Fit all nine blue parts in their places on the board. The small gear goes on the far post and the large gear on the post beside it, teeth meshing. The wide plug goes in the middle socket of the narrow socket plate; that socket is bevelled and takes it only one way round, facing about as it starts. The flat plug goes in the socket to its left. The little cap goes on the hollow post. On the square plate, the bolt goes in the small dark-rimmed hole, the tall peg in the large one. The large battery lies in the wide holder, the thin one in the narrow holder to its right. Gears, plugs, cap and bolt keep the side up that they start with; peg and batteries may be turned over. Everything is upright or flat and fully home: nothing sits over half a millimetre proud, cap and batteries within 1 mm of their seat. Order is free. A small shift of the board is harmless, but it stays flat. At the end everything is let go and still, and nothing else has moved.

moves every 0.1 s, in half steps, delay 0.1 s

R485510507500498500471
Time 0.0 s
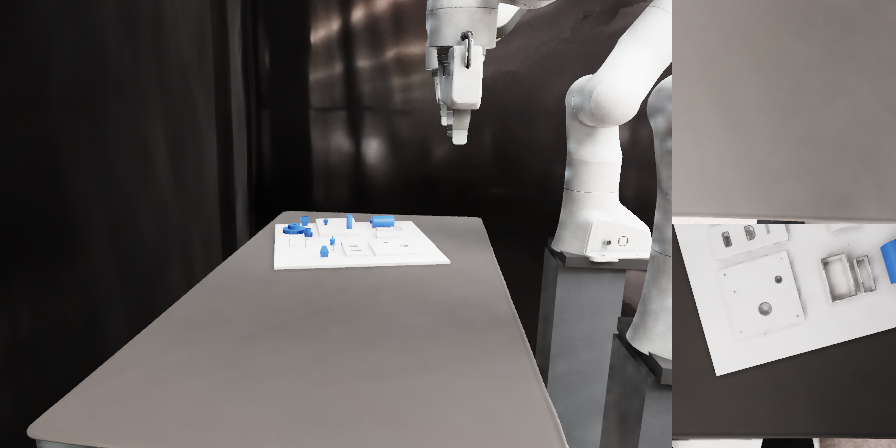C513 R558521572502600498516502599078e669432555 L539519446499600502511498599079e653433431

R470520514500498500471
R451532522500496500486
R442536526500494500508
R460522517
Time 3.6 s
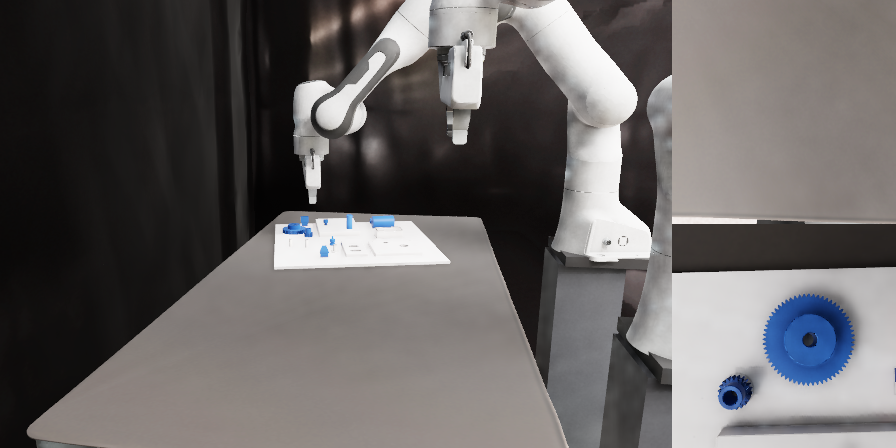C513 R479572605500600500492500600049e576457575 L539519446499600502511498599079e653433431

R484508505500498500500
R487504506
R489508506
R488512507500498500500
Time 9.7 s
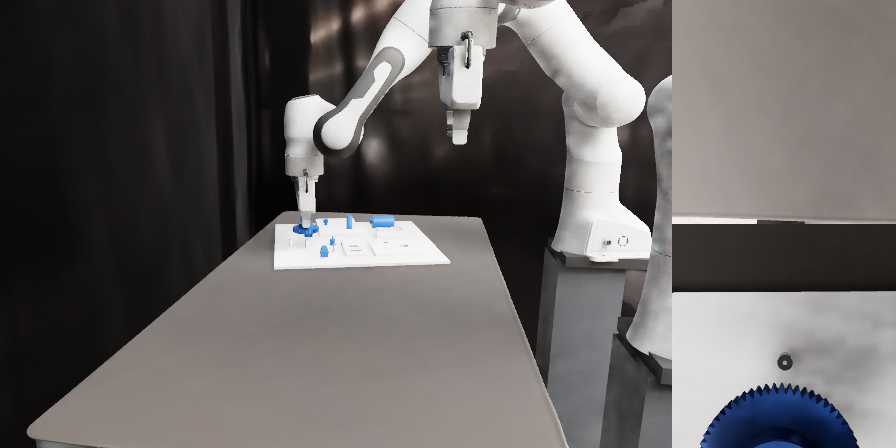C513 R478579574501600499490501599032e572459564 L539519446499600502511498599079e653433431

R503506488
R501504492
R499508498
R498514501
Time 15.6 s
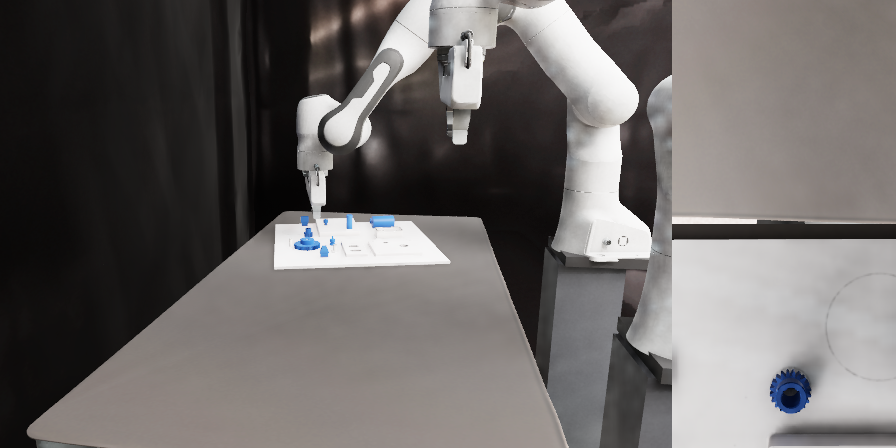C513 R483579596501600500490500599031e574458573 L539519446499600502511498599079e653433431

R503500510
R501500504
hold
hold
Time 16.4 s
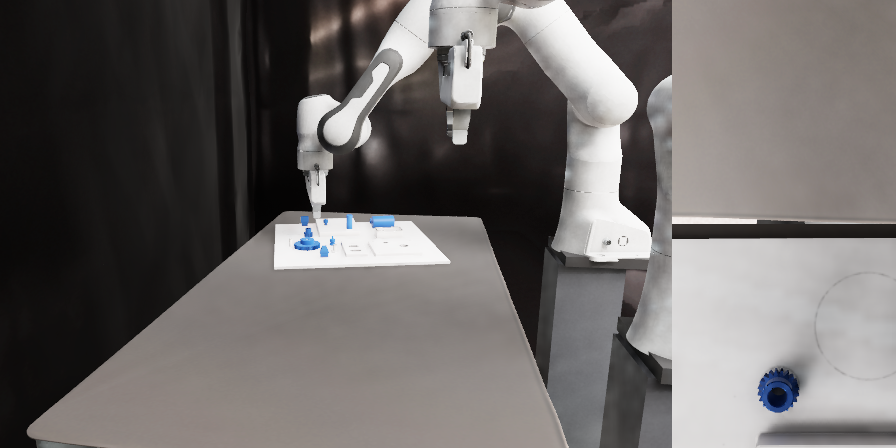C513 R482580597501600500489500599031e574459574 L539519446499600502511498599079e653433431

R487520500
R493514501
R492518499
R492520499
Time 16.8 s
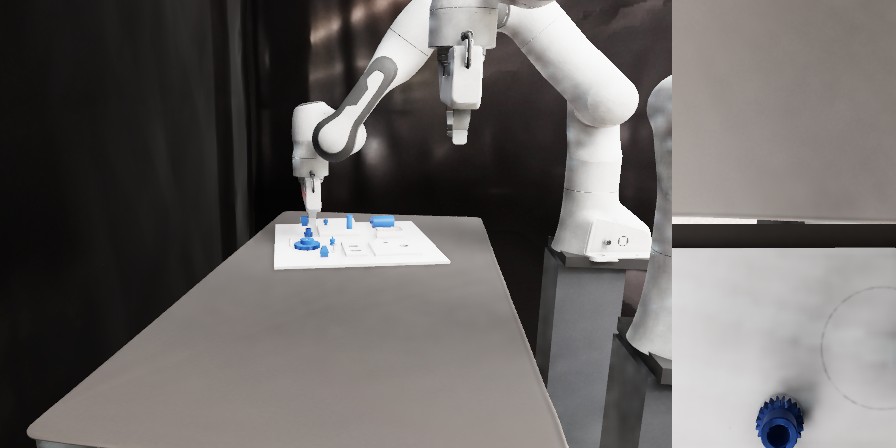C513 R480584597501600500489500599031e571462574 L539519446499600502511498599079e653433431

R492512499
R496510501
R497512500
R497512500
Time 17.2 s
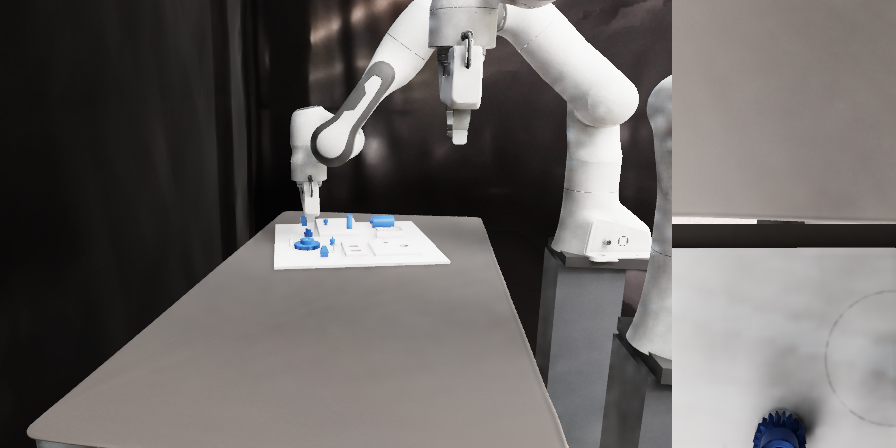C513 R479586597501600500489500599031e570465574 L539519446499600502511498599079e653433431

R497510500
R497508500
R499506498
R497504500
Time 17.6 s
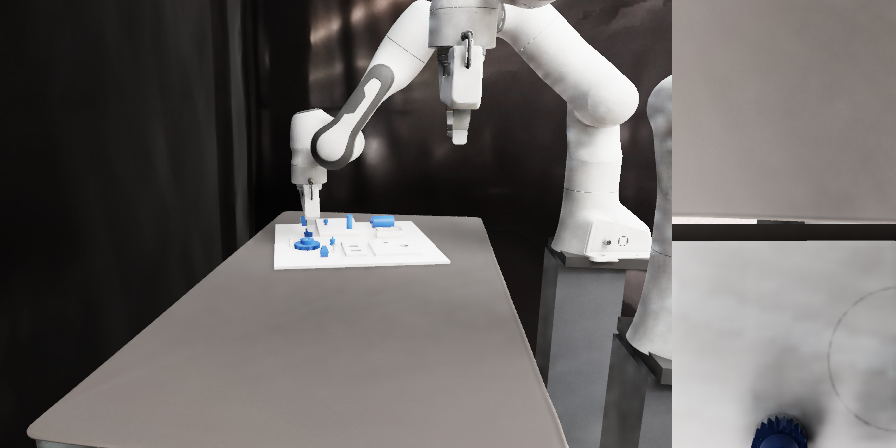C513 R479588597501600500489500599031e569465574 L539519446499600502511498599079e653433431

hold
hold
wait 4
R500502500500500500495
R500502500500500500495
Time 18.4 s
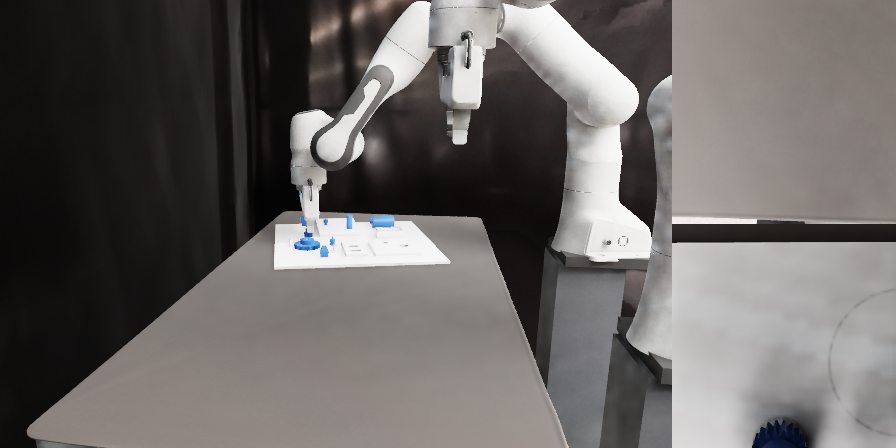C513 R479588597501600500490500599030e569466574 L539519446499600502511498599079e653433431

R500502500500500500493
R500500500500500500493
R500500500500500500495
R500500500500500500494
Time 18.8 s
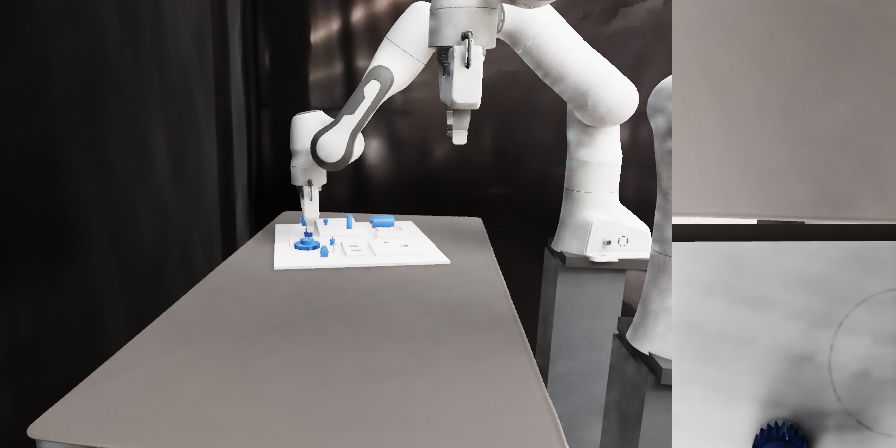C513 R479588597501600500490500599015e569466574 L539519446499600502511498599079e653433431

R500500500500500500495
R500500500500500500495
R500492500500500500506
R500482500
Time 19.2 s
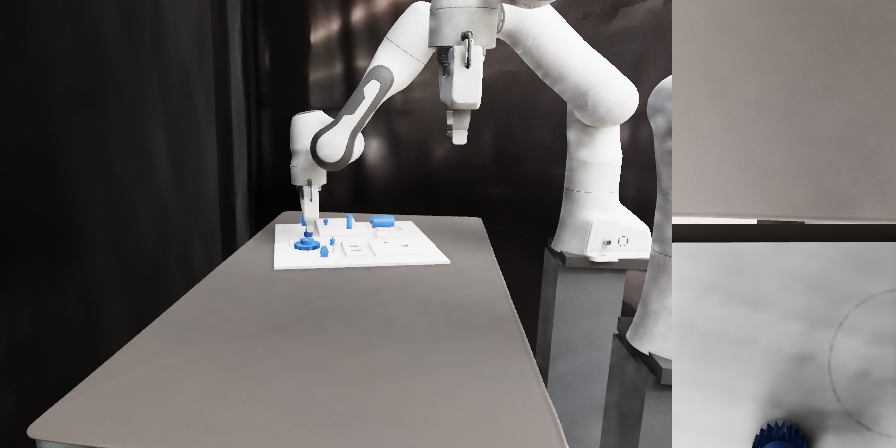C513 R479588597501600500490500599014e569466574 L539519446499600502511498599079e653433431

R499468496
R501462492
R494466474
R488470459500502500500
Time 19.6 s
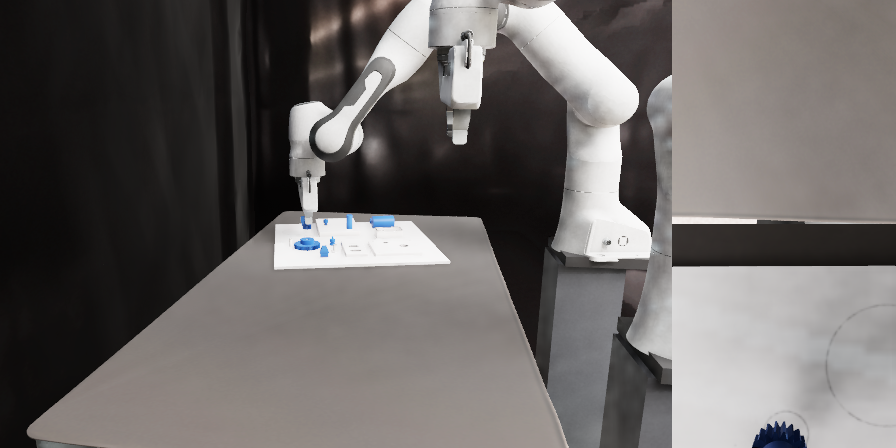C513 R478582596500600500490500599014e571463573 L539519446499600502511498599079e653433431

R481482441
R480490439502504499500
R480498447
R485500471
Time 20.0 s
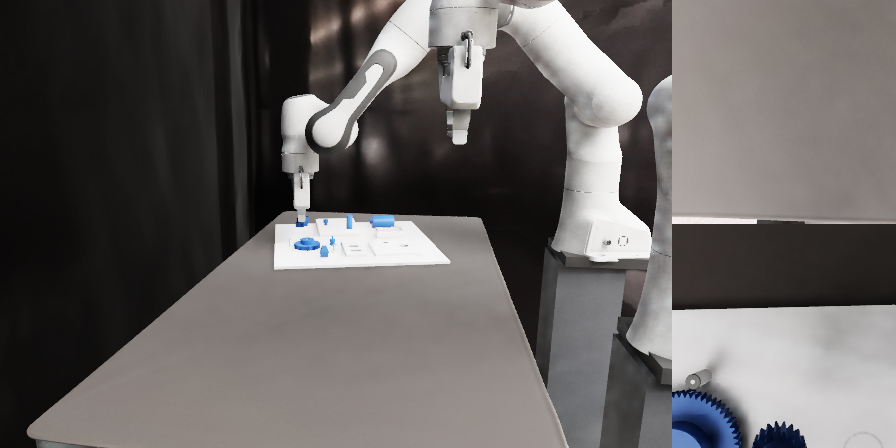C513 R474579583500600499492501600014e571462569 L539519446499600502511498599079e653433431

R489500480500502500500
R491502482
R489504473
R490504475
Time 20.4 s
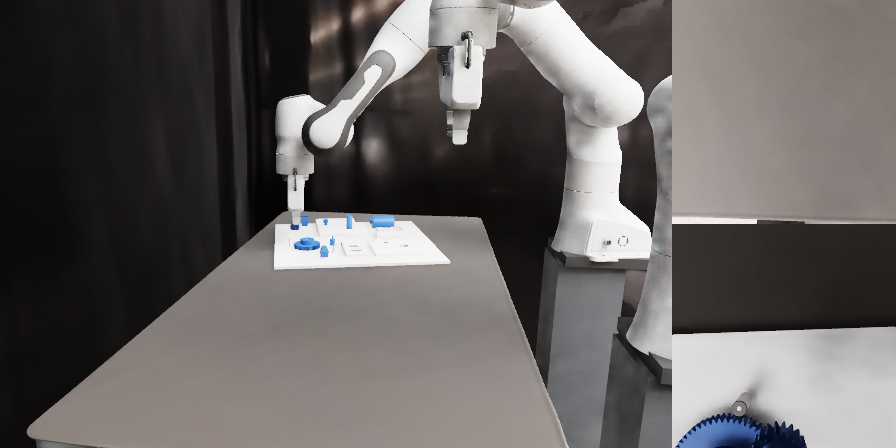C513 R471579578500600499493501600014e570463566 L539519446499600502511498599079e653433431

R494500487
R497502493
R497506493502502499500
R494508489
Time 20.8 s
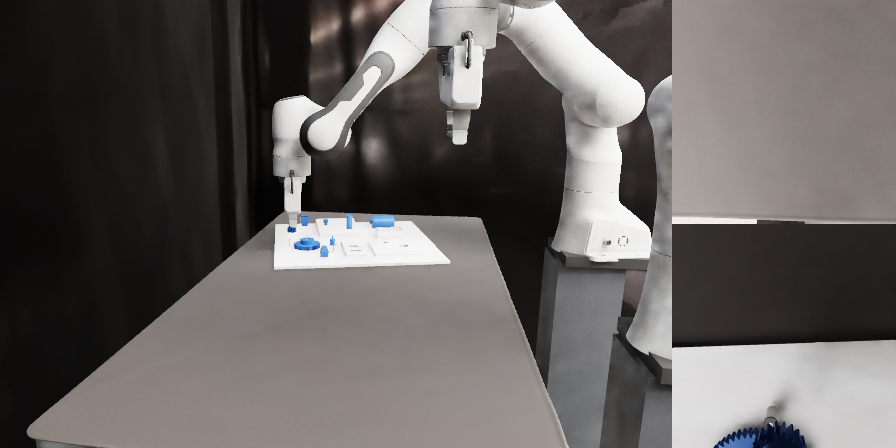C513 R470580574500600499493501600014e569464565 L539519446499600502511498599079e653433431

R496510495
R500512503
R501508504
hold
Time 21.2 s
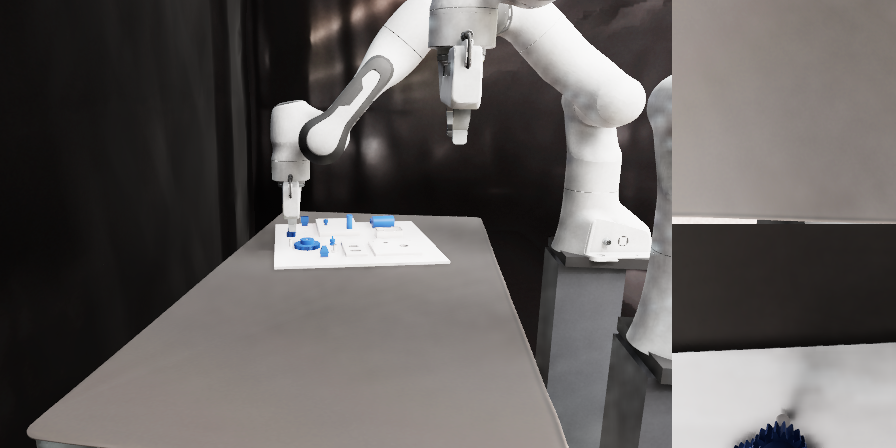C513 R470582573501600500494500600014e568466564 L539519446499600502511498599079e653433431

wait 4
R501502502
R500504503
R500506503
R498506501
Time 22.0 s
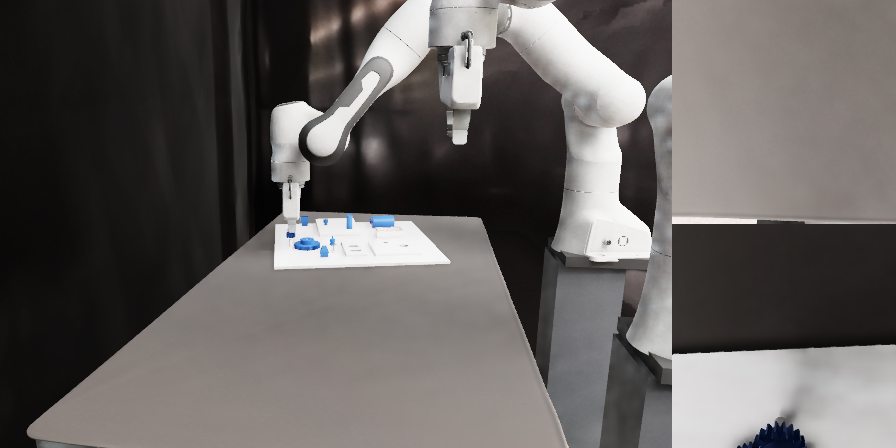C513 R470583573501600500494500600014e568466564 L539519446499600502511498599079e653433431

R497506500
R497508500
R497510500
R497510500
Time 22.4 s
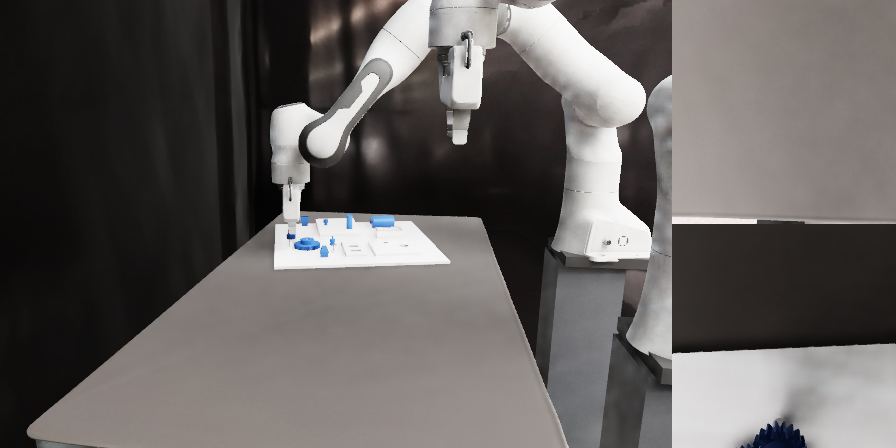C513 R470584574501600500494500600014e567467564 L539519446499600502511498599079e653433431

R497510500
R499510498
R499512498
R498510501
